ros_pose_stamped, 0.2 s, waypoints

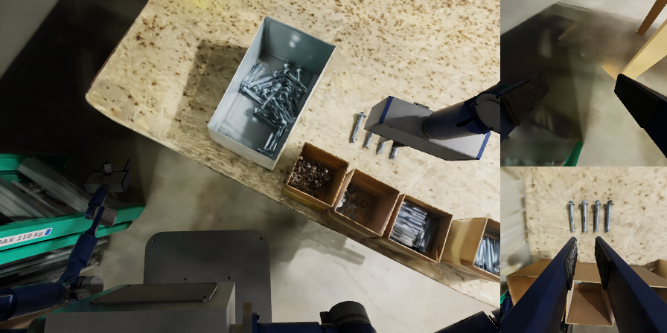R 443 -473 157, 22 -10 -97, -41 -91 0, 21. L 575 394 -522, 75 2 -66, 1 -100 -2, 86. Base. Camera 257 -179 735, 22 -1 -97, -2 -100 0
right_pose: {position: {x: 0.4430, y: -0.4729, z: 0.1567}, orientation: {x: 0.971, y: -0.206, z: 0.117, w: 0.027}}
right_gripper: {position: 0.0214}
left_pose: {position: {x: 0.5751, y: 0.3935, z: -0.5224}, orientation: {x: -0.910, y: 0.000, z: -0.415, w: 0.010}}
left_gripper: {position: 0.0860}
base: {forward: 0.0000, left: 0.0000, turn_left: 0.000}

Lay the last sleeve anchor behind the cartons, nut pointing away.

right_pose: {position: {x: 0.4377, y: -0.4741, z: 0.1619}, orientation: {x: 0.970, y: -0.207, z: 0.120, w: 0.028}}
right_gripper: {position: 0.0219}
base: {forward: 0.0000, left: 0.0000, turn_left: -0.007}
